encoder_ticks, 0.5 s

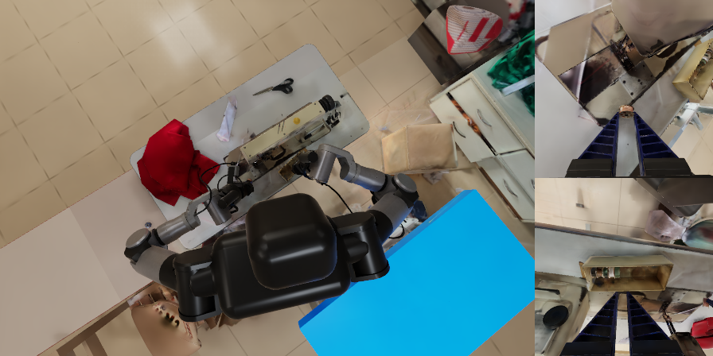R joints -24 -54 34 -132 -45 88 119, 292 -176 80, 15 9 -98, -52 86 0, 16. L joints -24 52 -58 -129 25 58 26, 258 56 36, 33 -44 -84, -27 -89 36, 25. Camera 145 2 1131, 10 -3 -99, -22 -98 1
1778,1435,2440,551,1541,3044,3400,16,1780,2644,1388,578,2334,2704,2338,25

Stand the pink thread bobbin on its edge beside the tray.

1778,1435,2440,551,1541,3044,3400,16,1890,2625,1314,644,1986,2415,2480,23
